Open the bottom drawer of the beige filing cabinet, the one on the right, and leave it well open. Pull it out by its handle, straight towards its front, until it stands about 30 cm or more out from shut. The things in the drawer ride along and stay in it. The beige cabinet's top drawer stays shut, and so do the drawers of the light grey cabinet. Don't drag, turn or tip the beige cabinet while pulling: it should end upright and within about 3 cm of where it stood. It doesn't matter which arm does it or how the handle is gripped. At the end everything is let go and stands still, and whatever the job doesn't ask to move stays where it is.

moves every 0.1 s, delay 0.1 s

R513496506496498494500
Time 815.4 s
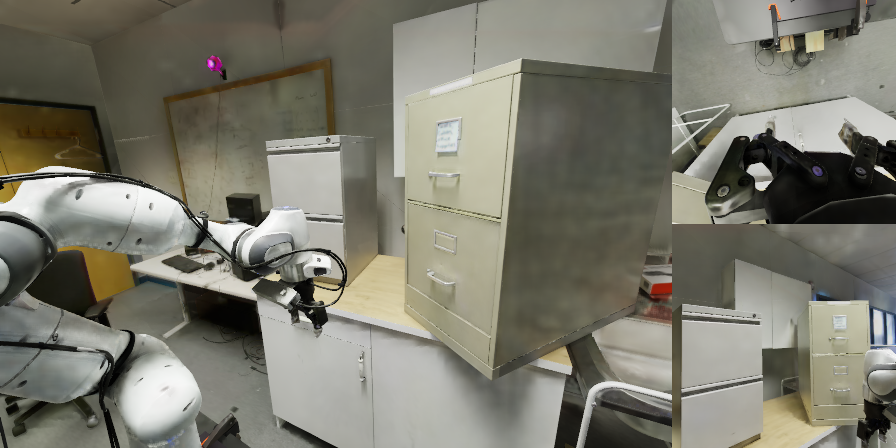C514 R474618417506600506424500566087e390522329

R527491513492497488500
R528491513491497488500
R535489516489497486500
R542487518488497484500
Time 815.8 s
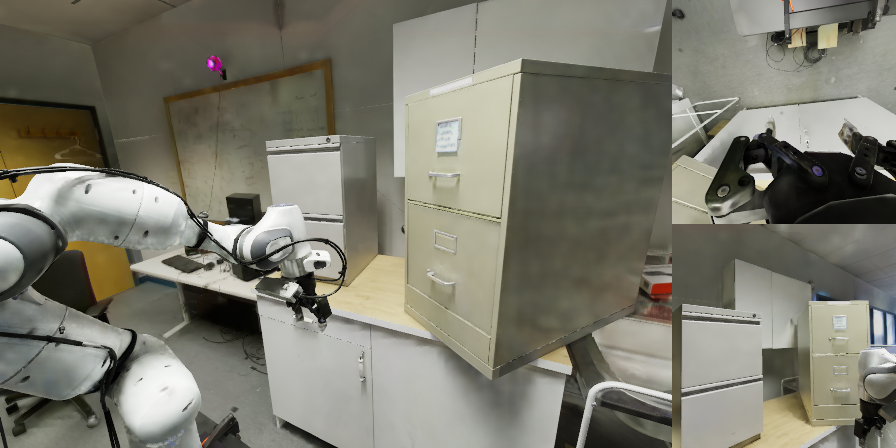C514 R479616420516599500422512562087e391521333

R537489515490498487500
R539488517489497486500
R543487519488497484500
R537488516490498486500
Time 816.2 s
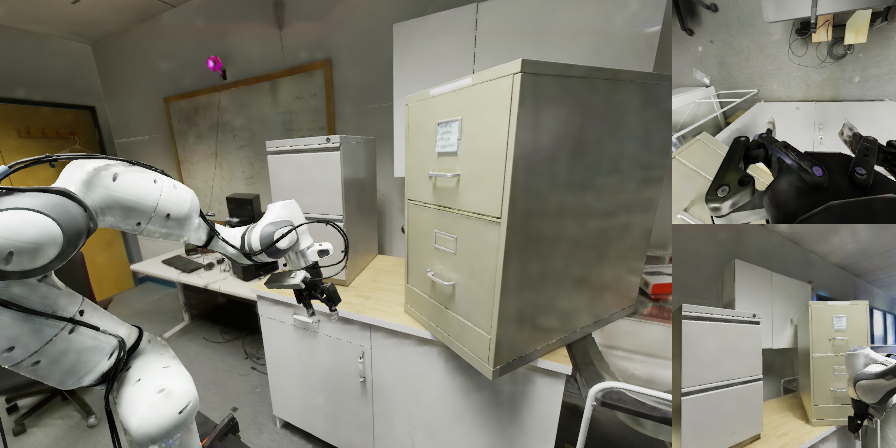C514 R489613424531595491423531556087e395518341

R539488518490498485500
R543487519489497484500
R537488516491498486500
R539488519490497486500
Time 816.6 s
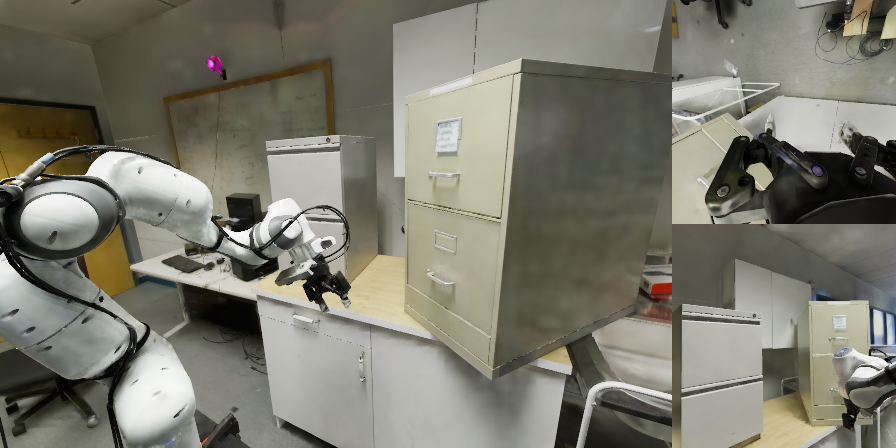C514 R499610428545587483427547549087e399516349

R543486520489497484500
R537488517491497486500
R539488518490498485500
R542486518489497484500
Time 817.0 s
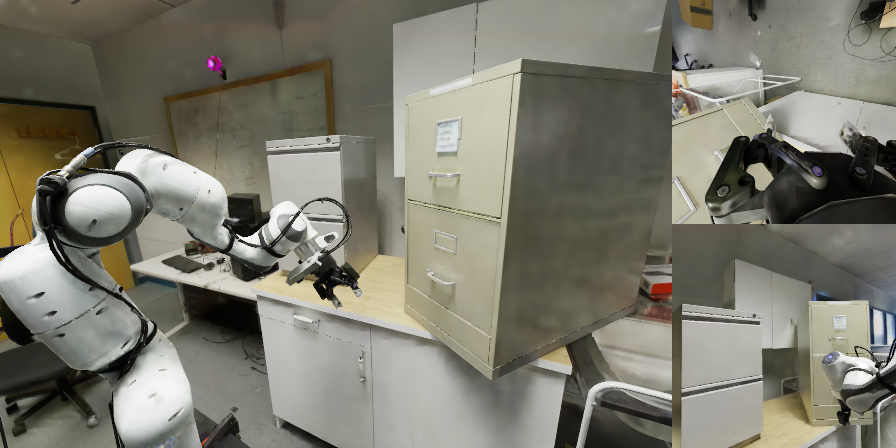C514 R509607433558578478432562540087e404516356

R536487515491498486500
R539486515490499486500
R542484516488499484500
R536486513490499486500
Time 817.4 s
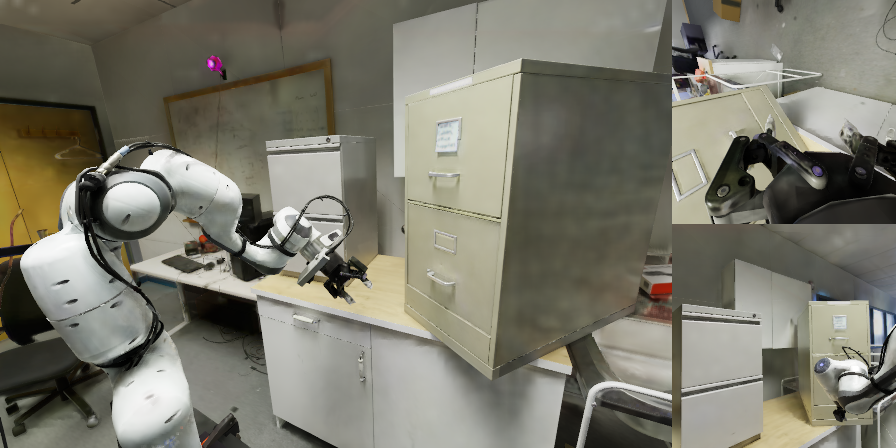C514 R519604437570566474441575531087e410516362

R539487515490499485500
R542486516489498483500
R536487513491499485500
R539487515490498484500
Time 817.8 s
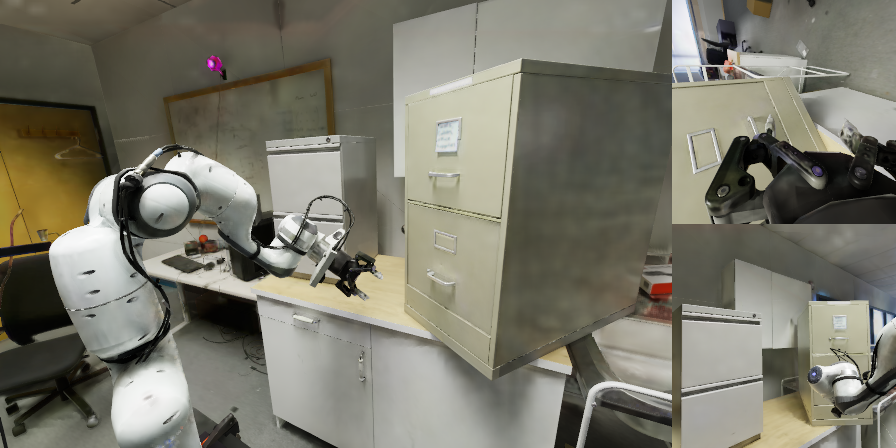C514 R529601441580552472452585520087e417517368

R543486515489498483500
R536487513491499486500
R537489513491499486500
R537488513491498485500
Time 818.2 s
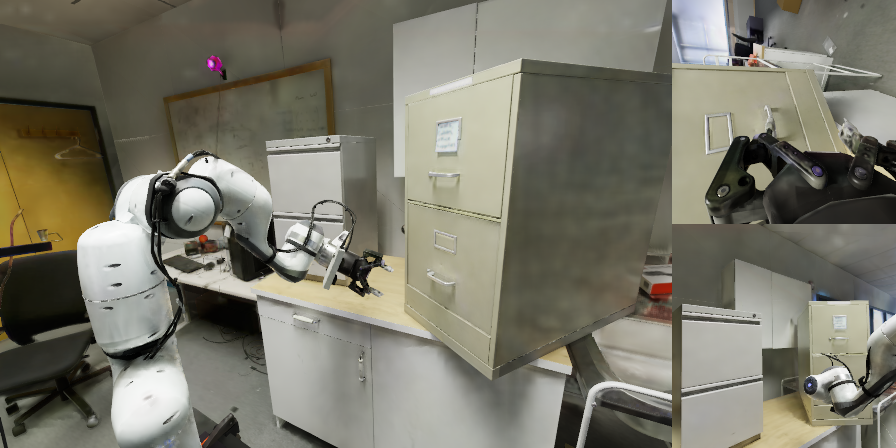C514 R539599444588538470463593510087e425519373

R536488512492498485500
R527491510495499489500
R524492507496499491500
R522491505496500491500
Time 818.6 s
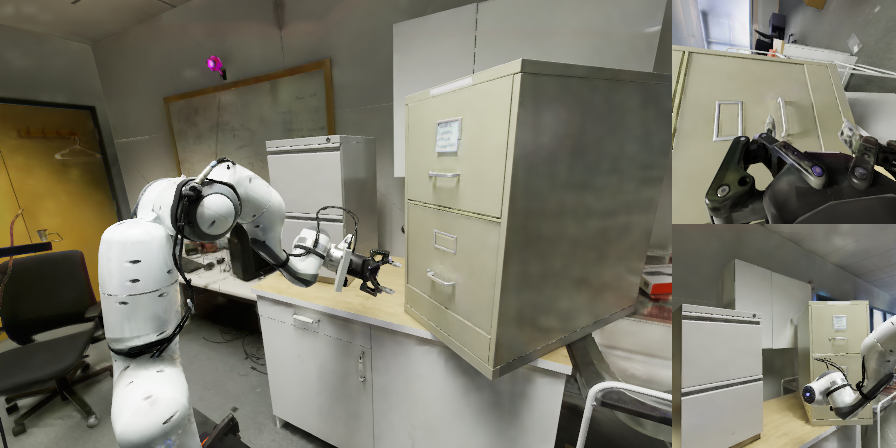C514 R547598447592526471473596502087e430521377

R522491503496500491500
R520492503496500492500
R518494503497500493500
R516493503497500493500
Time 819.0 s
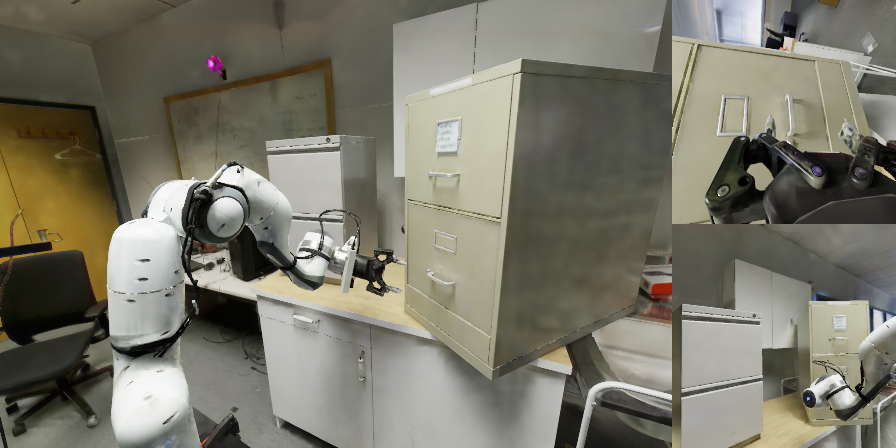C514 R551597448594519471479598497087e433523379

R516493503498500493500
R515493503498500493500
R513493503498500494500
R510494502499500495500
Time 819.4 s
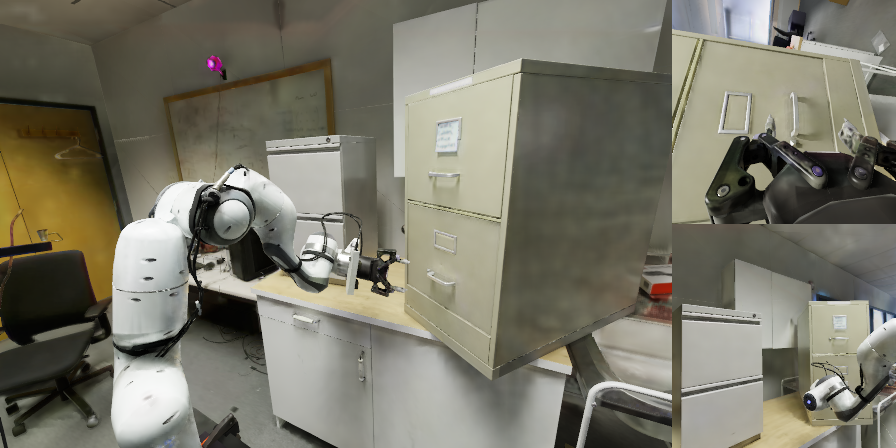C514 R554596448595514472483598495087e435524381

R507494502500501496500
R506494502500501496500
R505494501500501497500
R505494502500501497500
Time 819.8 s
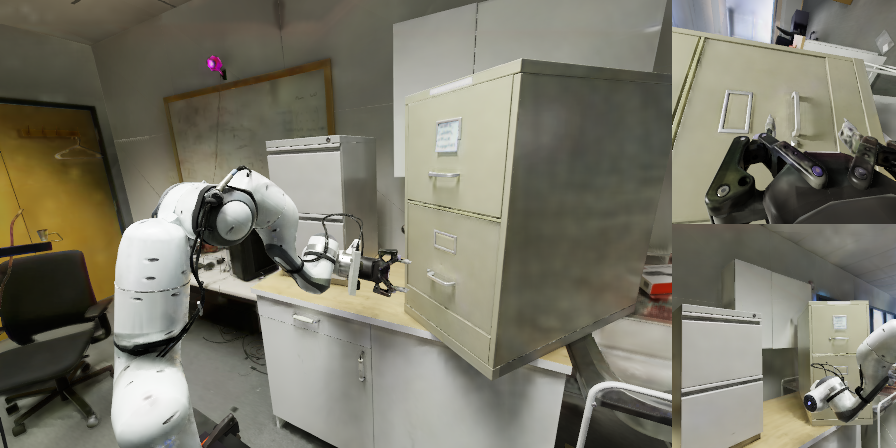C514 R555596448595513472485599494087e436524381

R504495502
R502497502
hold
hold
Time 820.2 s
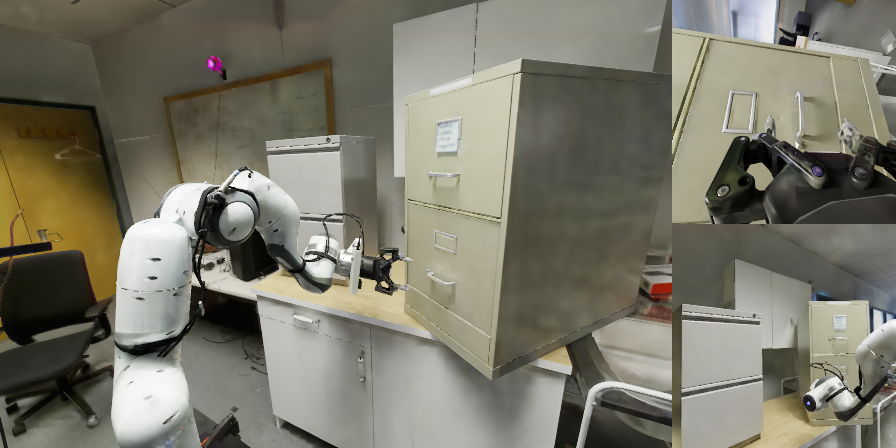C514 R556595449595511471487599494087e437524382

hold
hold
hold
R514502496
R525504494
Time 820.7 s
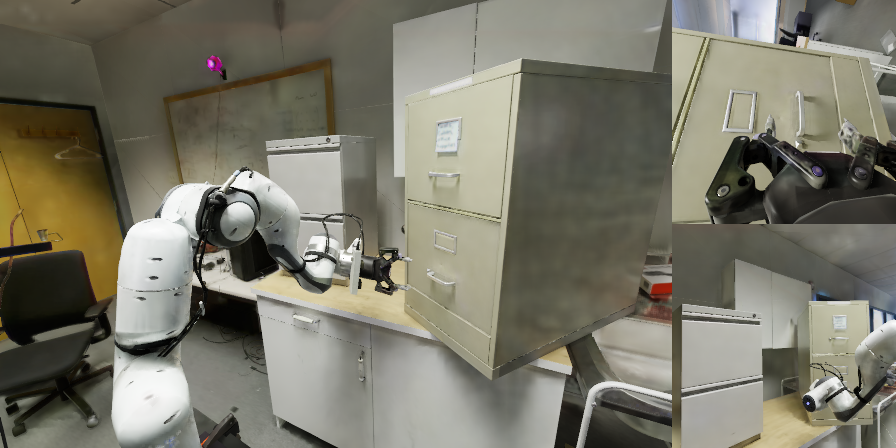C514 R556595449595511471487599494087e437525382

R528506494
R529509496
R527511498
R525510500
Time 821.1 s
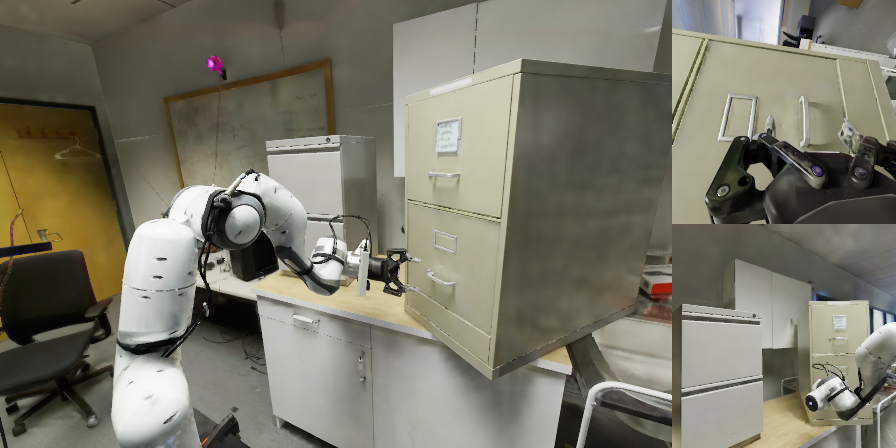C514 R564595446595509469489599493087e440527383

R522508500501499502500
R519507501
R516507502502498502500
R512506502502498503500
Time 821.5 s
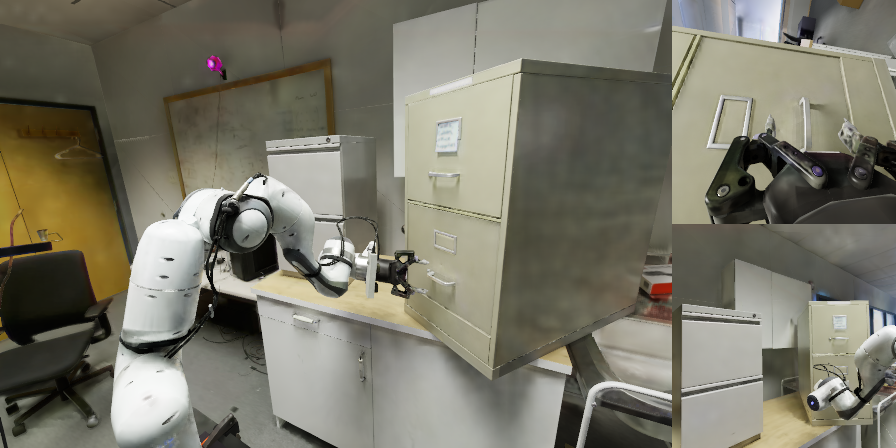C514 R569596445595508469489599493087e443528384

R511506501502498503500
R511506501501498503500
R511506501501498503500
R511506501501497503500
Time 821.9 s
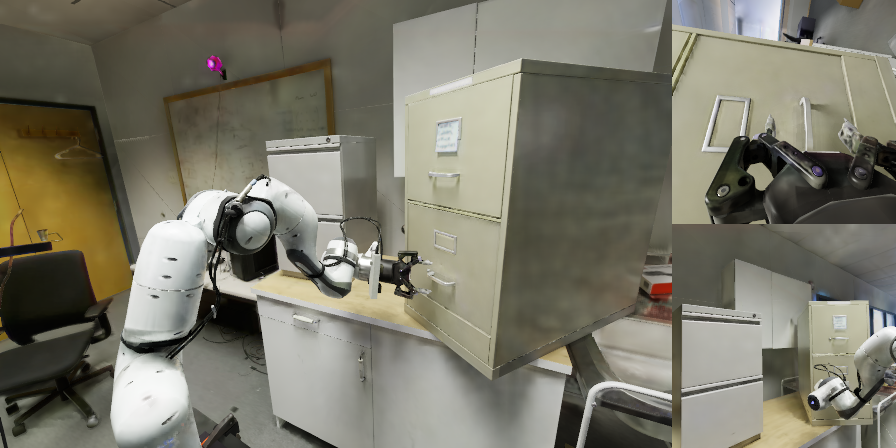C514 R571597445595508468489599494087e444529385

R510506502501497503500
R507505502501497503460
R505505502501498503460
R504504502501498503460
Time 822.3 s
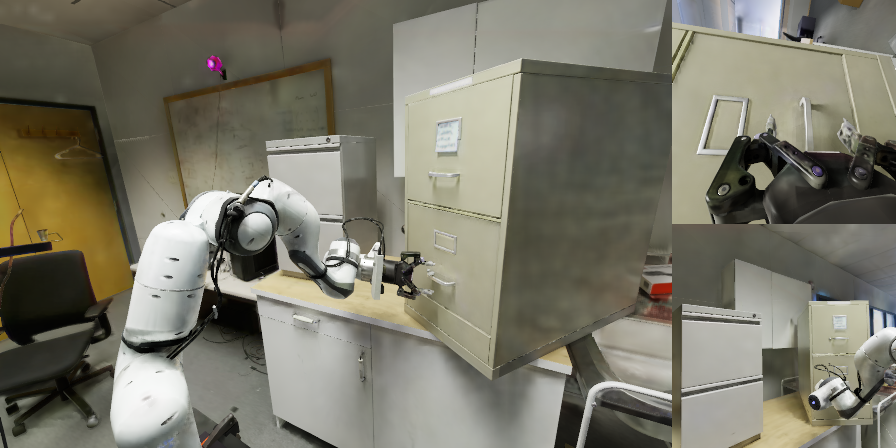C514 R572597444595508469489599494076e445530385

R504504502501498503460
R504504502501498503460
R503504501501498502460
R502502500500499502460
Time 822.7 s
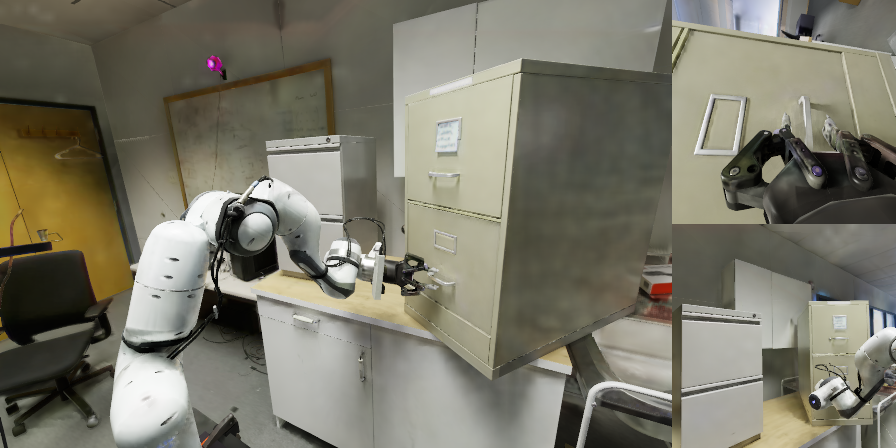C514 R573598445595510470488599495040e445530385

R500501501500499501460
R499500501500499500469
R499499501499500500478
R499499501499500500486
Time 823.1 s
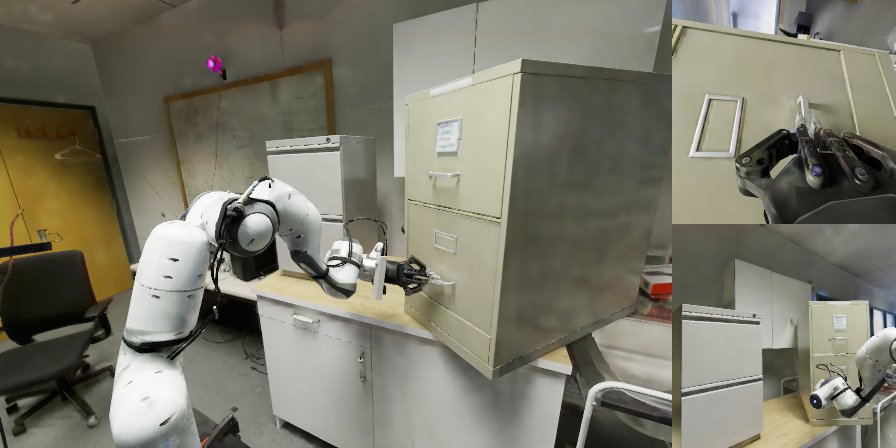C514 R574598445595510471487599495011e446530384

R498500501499500500490
R498500501499500500490
R498500501499500500489
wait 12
R492500498
R485500495
R471500489
R457500483
R455500483
R444500478
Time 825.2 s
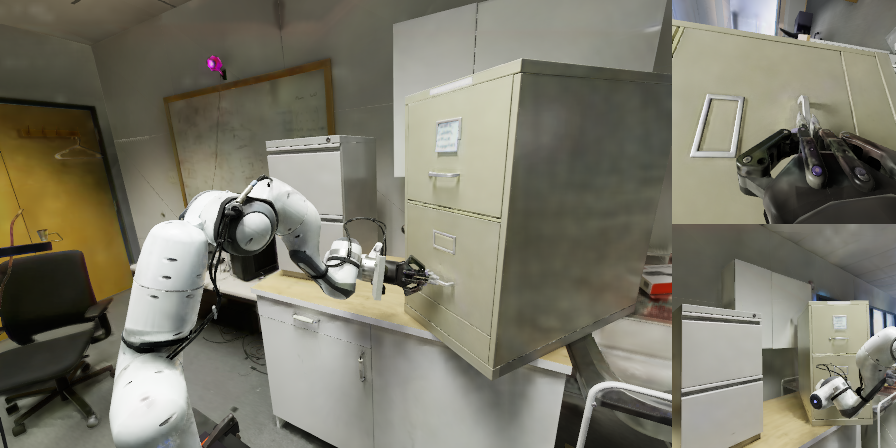C514 R571598444595511471487599495011e444528383

R436500475
R430500472
R438500475
R435500474
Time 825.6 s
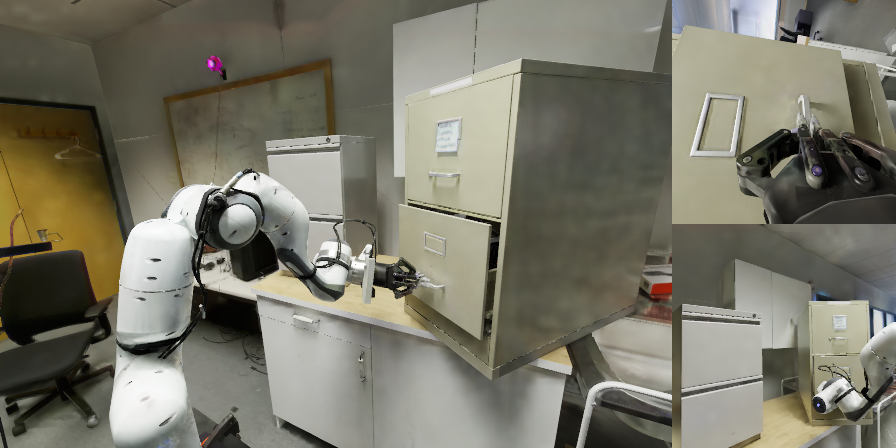C514 R562598440596511473487599494011e438524379

R432500473
R429500471
R438500475
R435500474
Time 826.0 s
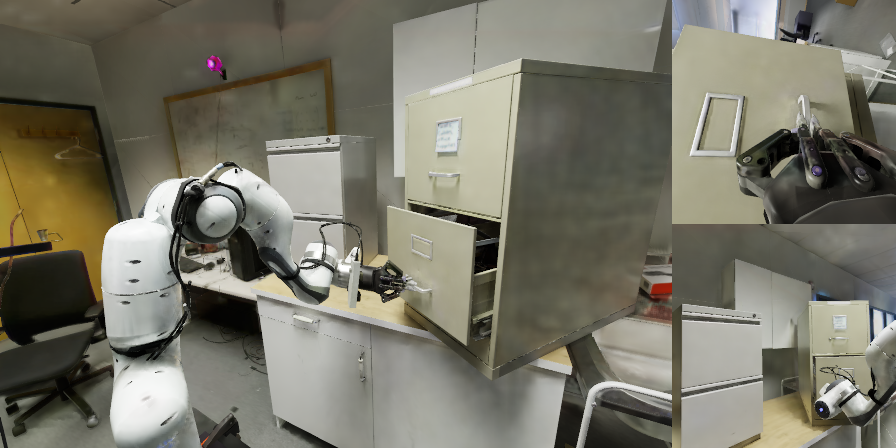C514 R551598435596511473487599494011e430521375

R433500473
R430500472
R439500475
R437500474
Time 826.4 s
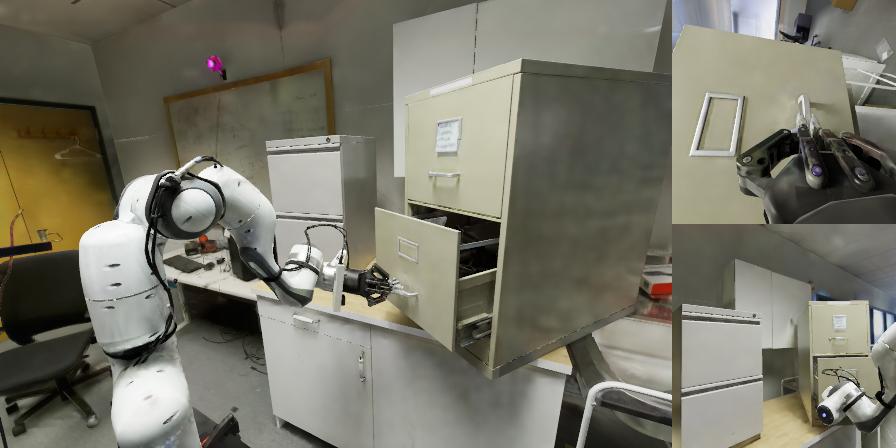C514 R540598431595511472487599494011e422518371

R435500474
R431500472
R440500476
R438500475
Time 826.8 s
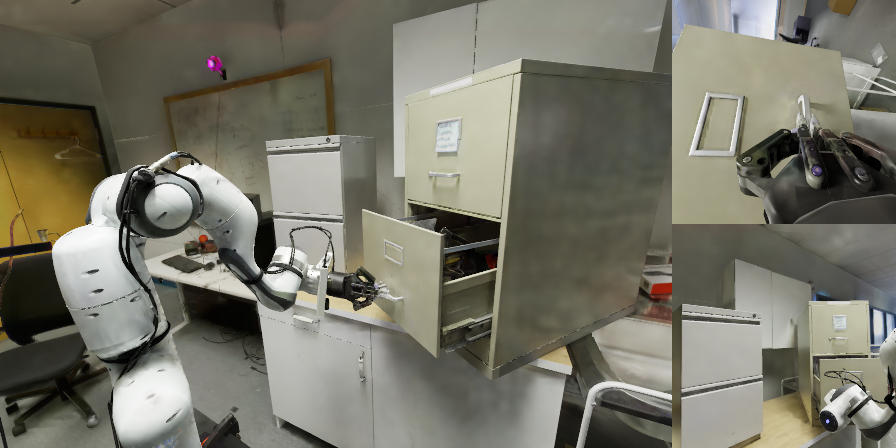C514 R529598426595511472486599493011e414516366

R437500474
R433500473
R442500477
R440500476
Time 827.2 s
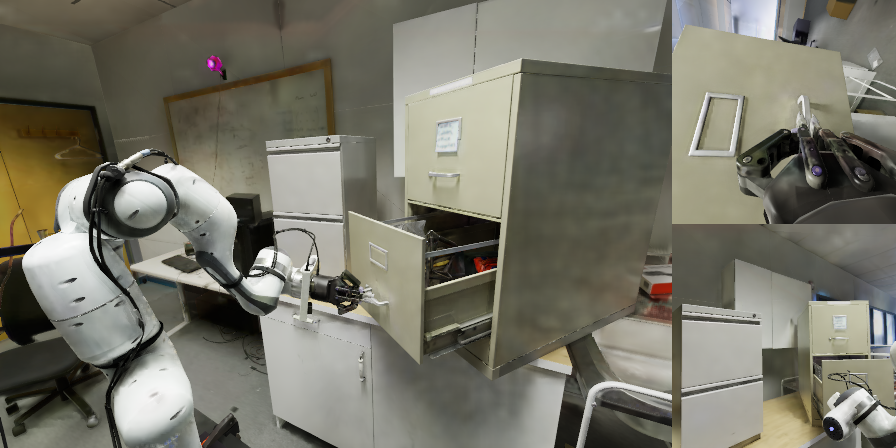C514 R518598421595511471486599493011e406516360

R442500477
R444500477
R447500479
R455500482
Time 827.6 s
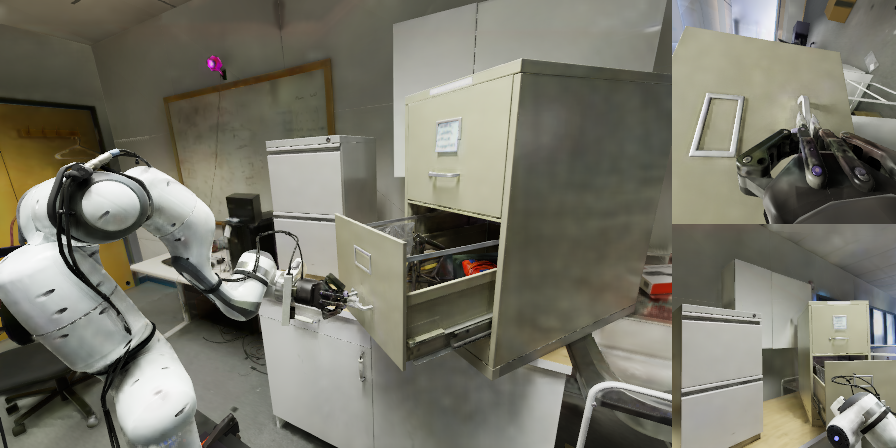C514 R508598417595511471487599494011e399516354

R460500484
R465500486
R468500487
R470500488
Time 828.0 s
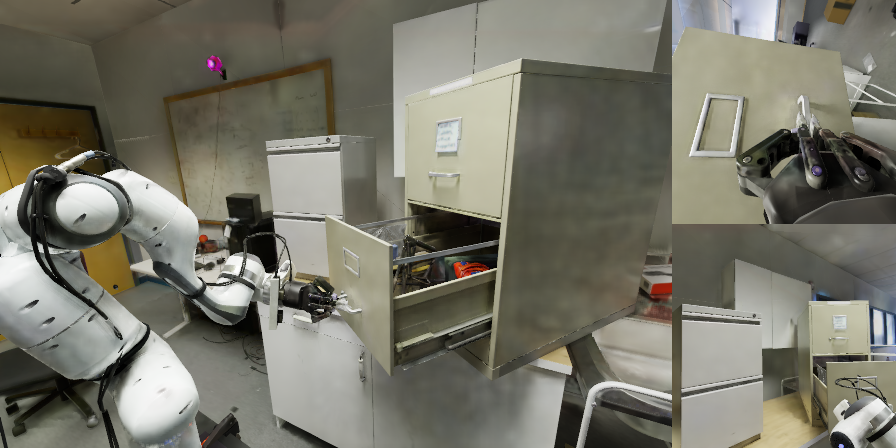C514 R502598414595511471487599494011e394517349

R471500488
R472500489
R472500489
R473500489
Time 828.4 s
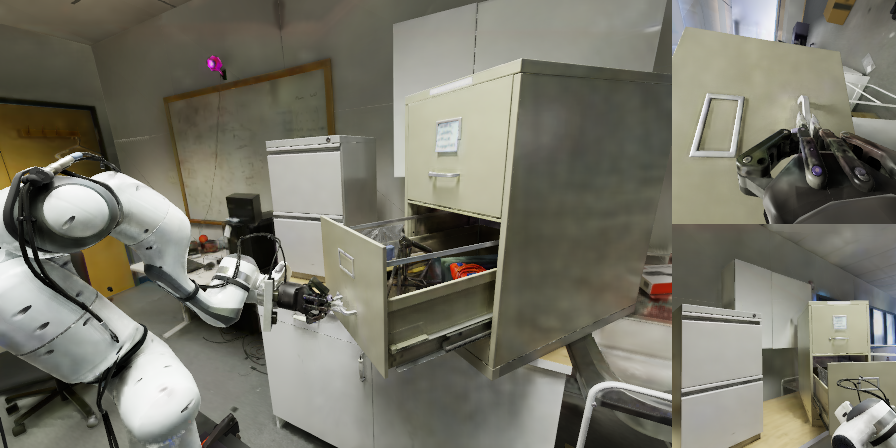C514 R499598413595511471487599494011e392518347

R476500490
R479500491
R481500492
R482500493
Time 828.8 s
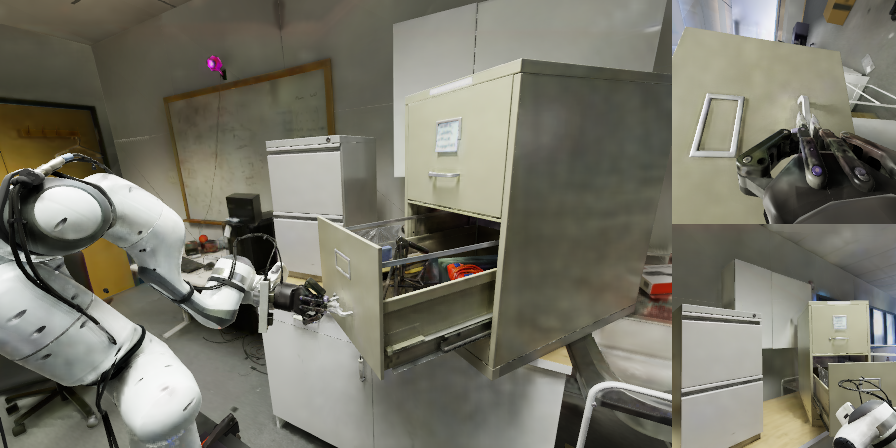C514 R497598412595511471487599494011e391518345

R483500493
R483500493
R483500493
R483500493
R483500493500501500540
R482500494500501500540
R481499494500501500540
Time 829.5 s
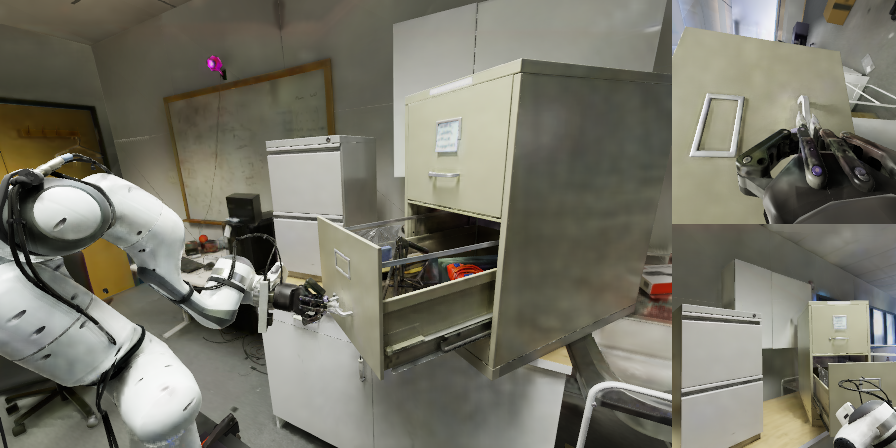C514 R496598413595511472487599494021e391518345

R485497490500502499540
R484495490500502499540
R482494491499503499540
R480493493499503499540
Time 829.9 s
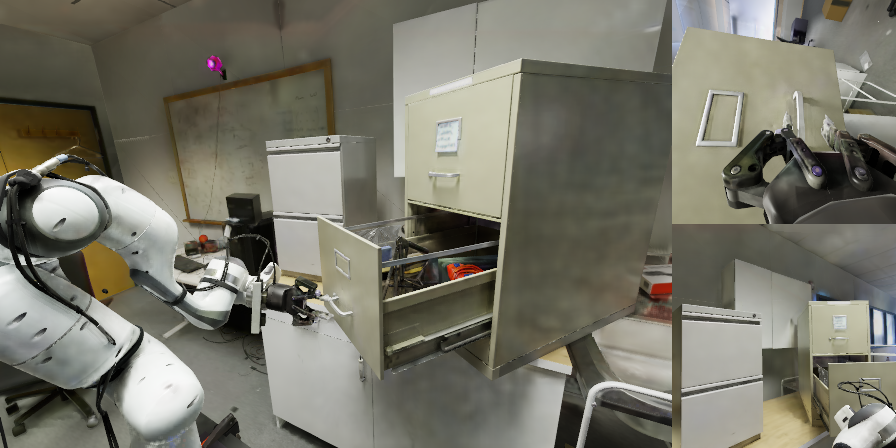C514 R491599414596512473486599495054e390519343

R481493493499503498534
R485494493499503498525
R488494492499503499517
R490495492500504499508
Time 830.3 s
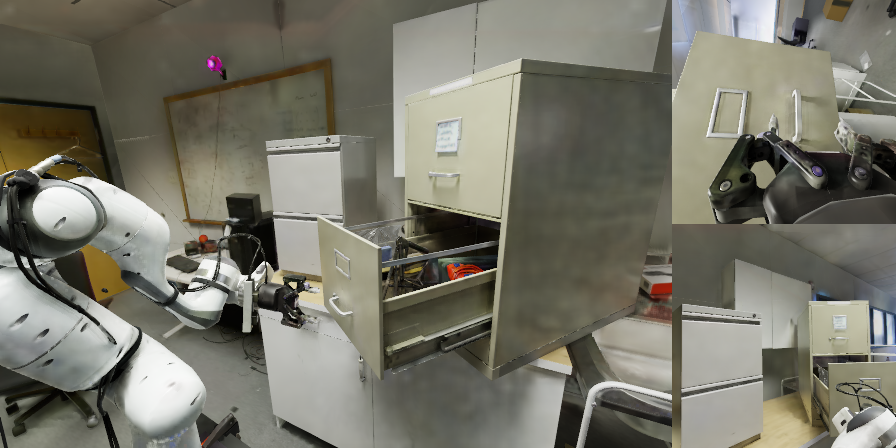C514 R485598416596511474487599494088e389519342

R490494492500504499500
R490494493500504499500
R492493493500503499500
R495493493500503499500
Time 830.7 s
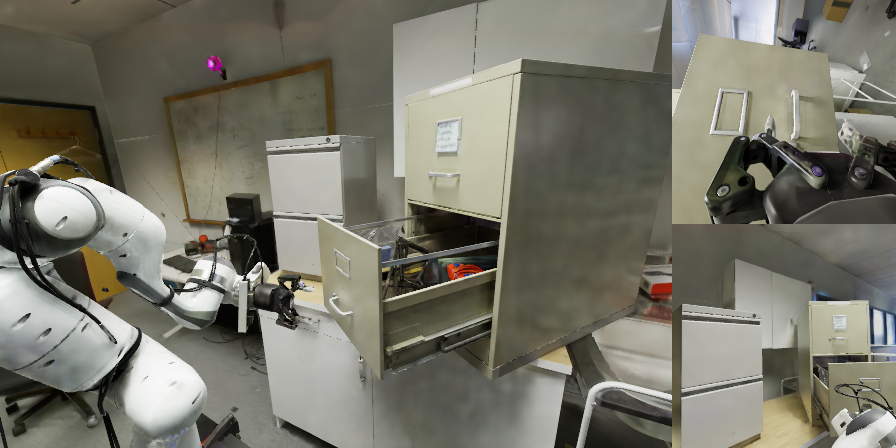C514 R483598416596511474487599494087e389519341

R497493492500504499500
R499494491500504499500
R499494491499504500500
R499494492499504500500
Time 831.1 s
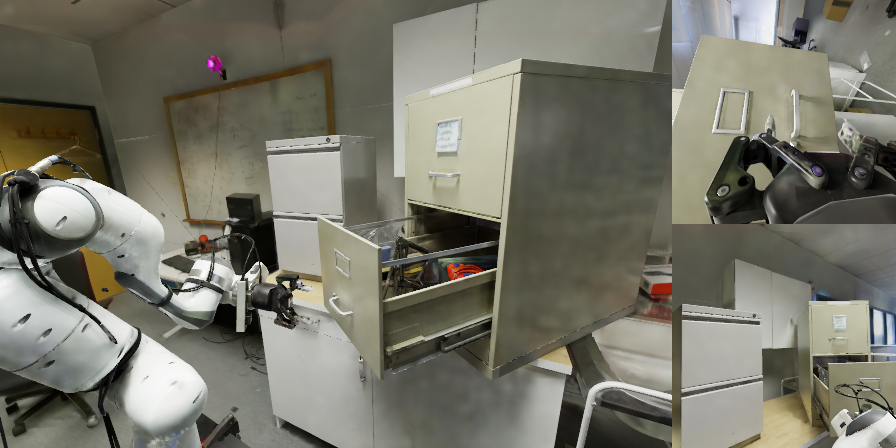C514 R482598416596511474487599494087e388520341

R500494492500504500500
R500495494
R500497496
R500499498
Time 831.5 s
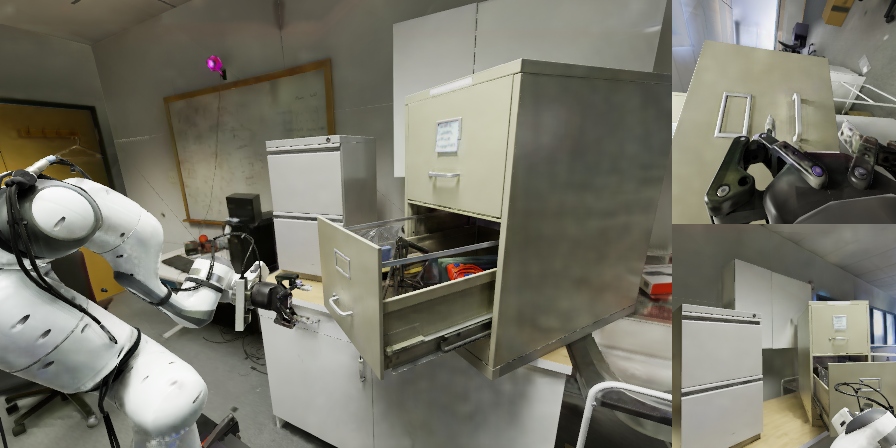C514 R482597414595511471487599495087e388520340

hold
hold
hold
hold
hold
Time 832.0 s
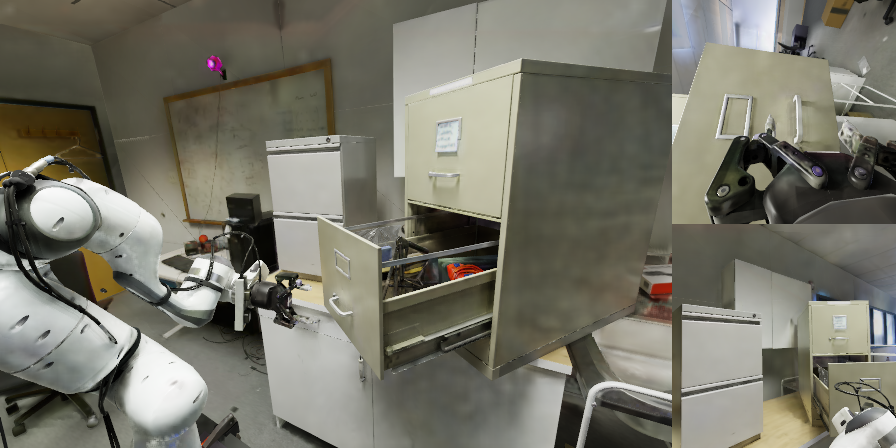C514 R482597414595511470487599495087e388520340

hold
hold
hold
hold
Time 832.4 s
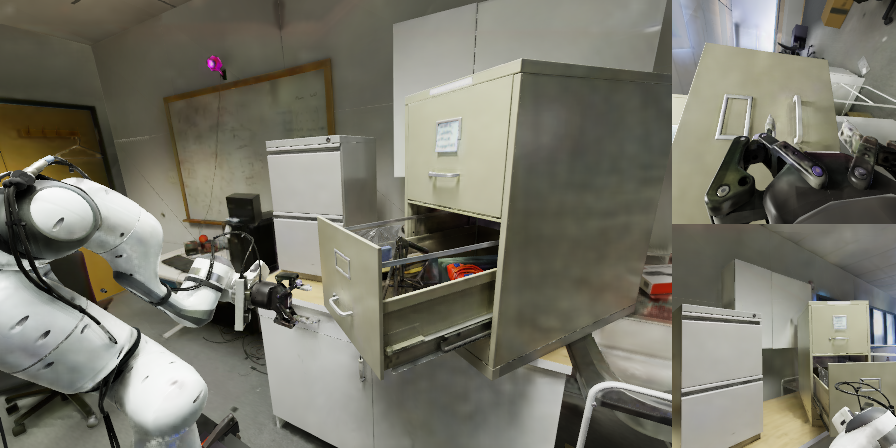C514 R482597414595511470487599495087e388520340

hold
hold
hold
hold
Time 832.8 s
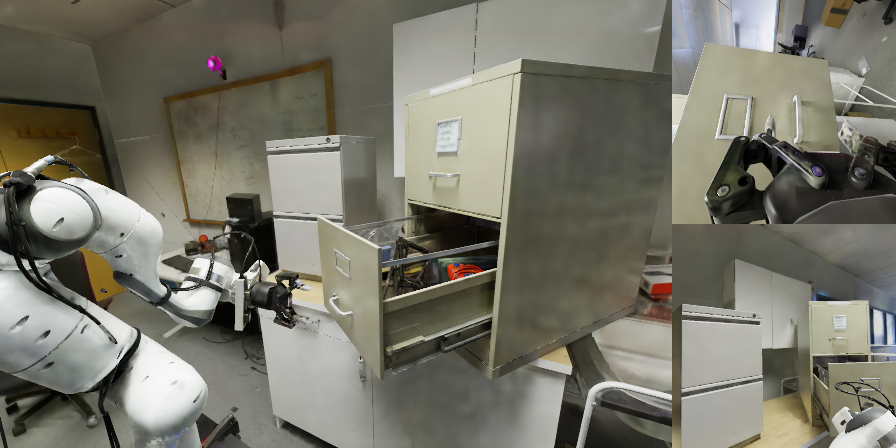C514 R482597414595511470487599495087e388520340

done
